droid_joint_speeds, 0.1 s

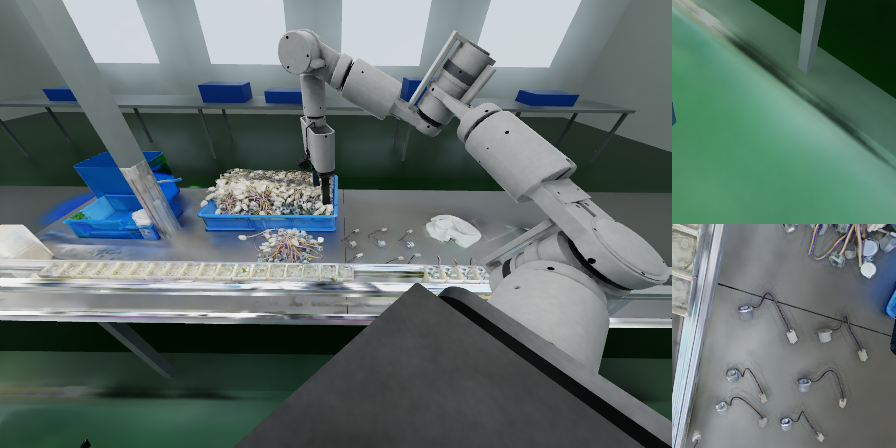R joints 20 72 10 -54 -85 -116 150, 505 -372 342, -1 -3 -100, 93 -37 0, 94. L joints -80 -91 105 -98 20 43 -23, 516 415 -110, 74 1 -67, 1 -100 0, 94. Torso joints 170. Base. Head -40 38. Camera 44 -34 669, 60 -51 -62, -65 -76 1

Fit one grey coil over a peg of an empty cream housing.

[0.00, 0.00, 0.00, 0.00, 0.00, 0.00, 0.00, 0.00, 0.00, 0.00, 0.00, 0.00, 0.00, 0.00, 0.00, 0.00, 0.000, 0.046, 0.003, 0.07, 0.00, 0.00]
